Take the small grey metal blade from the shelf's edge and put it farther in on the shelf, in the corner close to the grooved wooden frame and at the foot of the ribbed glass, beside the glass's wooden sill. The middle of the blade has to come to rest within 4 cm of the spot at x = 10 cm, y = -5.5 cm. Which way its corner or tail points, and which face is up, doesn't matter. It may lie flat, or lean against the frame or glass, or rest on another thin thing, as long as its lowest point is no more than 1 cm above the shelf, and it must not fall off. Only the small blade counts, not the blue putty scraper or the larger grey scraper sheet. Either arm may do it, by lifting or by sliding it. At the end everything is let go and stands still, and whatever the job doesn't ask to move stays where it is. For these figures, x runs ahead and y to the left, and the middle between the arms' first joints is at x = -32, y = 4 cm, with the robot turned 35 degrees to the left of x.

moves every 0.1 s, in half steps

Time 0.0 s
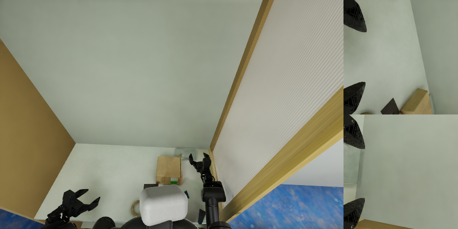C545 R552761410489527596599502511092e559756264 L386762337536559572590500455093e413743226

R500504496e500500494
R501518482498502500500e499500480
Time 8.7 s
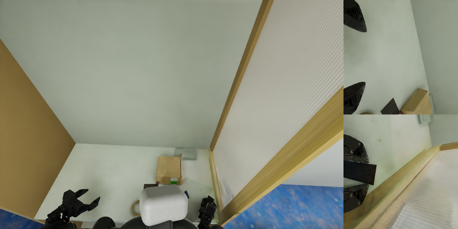C545 R573800336541554574587500451041e571733211 L386762337536559572590500455093e413743226

hold
R500500500500500500514
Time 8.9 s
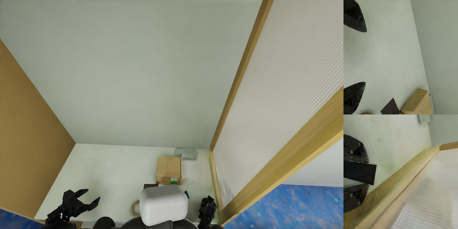C545 R573800336541554574587500451041e571733211 L386762337536559572590500455093e413743226

R500500500500500500514
R500500500500500500512
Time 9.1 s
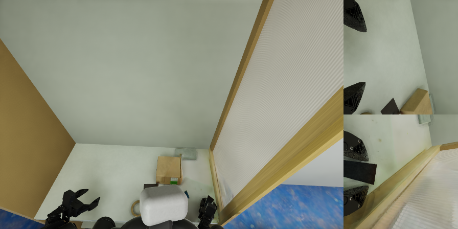C545 R573800336541554574587500451051e571733211 L386762337536559572590500455093e413743226

R500498500500500500505
hold
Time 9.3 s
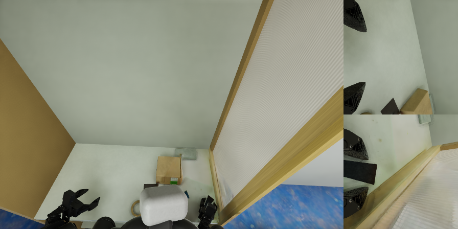C545 R573800336541554574587500451053e571733211 L386762337536559572590500455093e413743226

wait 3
R498482498
R496464496500498500500
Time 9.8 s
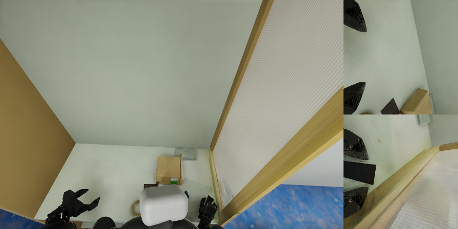C545 R573798336541554574587500451053e572732210 L386762337536559572590500455093e413743226

R481458479502490500500
R466462462502482498500
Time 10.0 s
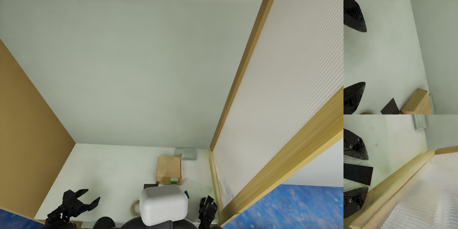C545 R570793334538553576590500455053e574729208 L386762337536559572590500455093e413743226

R472480466498486500500
R470486466498486500515
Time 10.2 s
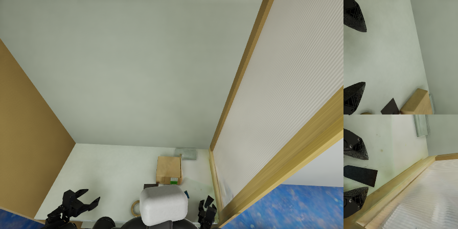C545 R567791331534553578592500460055e577724205 L386762337536559572590500455093e413743226

R466482464500484500515
R464486460498484500512
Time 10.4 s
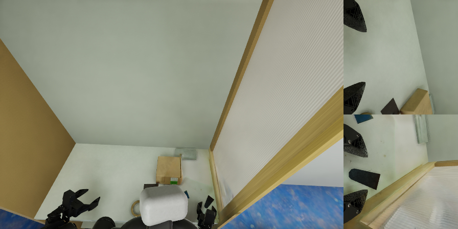C545 R564789327529553579594500465066e579719203 L386762337536559572590500455093e413743226

R472488468500486500505
R483494483500492500500
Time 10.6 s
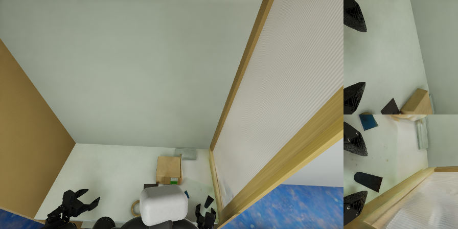C545 R562788325526553581595500469068e580716202 L386762337536559572590500455093e413743226

R477486475498490500524
R466468466500484500523
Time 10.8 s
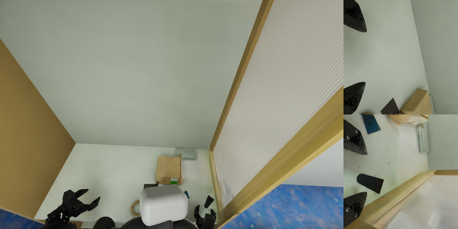C545 R559786322523553582596499473078e582712201 L386762337536559572590500455093e413743226

R476478473500490502518
R493496488498498502508
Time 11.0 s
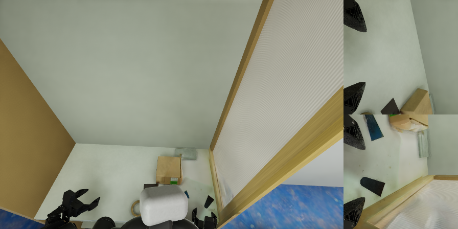C545 R557784320520554582597500476091e584709200 L386762337536559572590500455093e413743226

hold
hold
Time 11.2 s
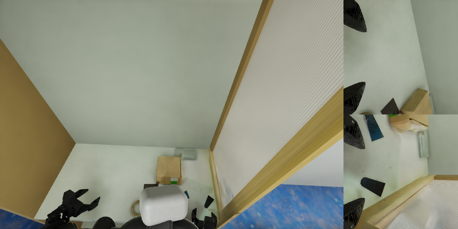C545 R557784320520554582597500476092e584709200 L386762337536559572590500455093e413743226

hold
hold
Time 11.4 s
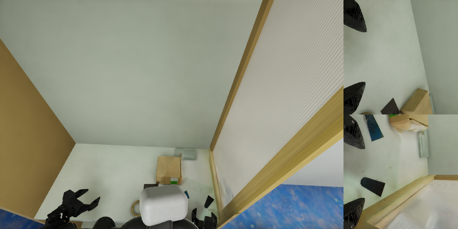C545 R557784320520554582597500476092e584709200 L386762337536559572590500455093e413743226

hold
hold
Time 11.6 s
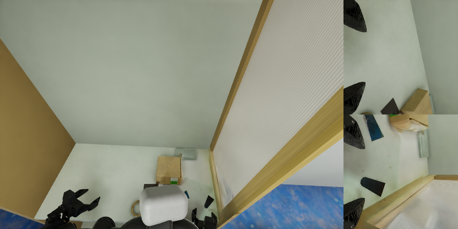C545 R557784320520554582597500476092e584709200 L386762337536559572590500455093e413743226

hold
hold
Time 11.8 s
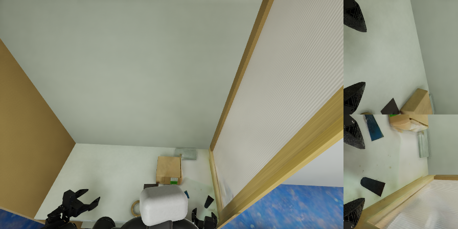C545 R557784320520554582597500476092e584709200 L386762337536559572590500455093e413743226

hold
hold
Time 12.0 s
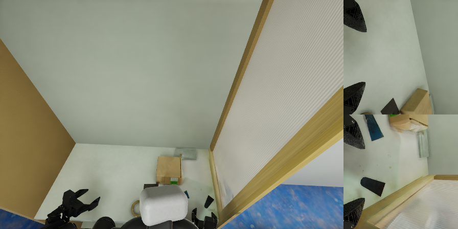C545 R557784320520554582597500476092e584709200 L386762337536559572590500455093e413743226

hold
hold
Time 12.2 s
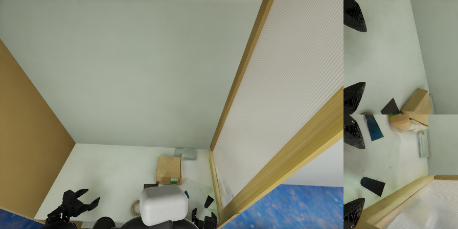C545 R557784320520554582597500476092e584709200 L386762337536559572590500455093e413743226

done
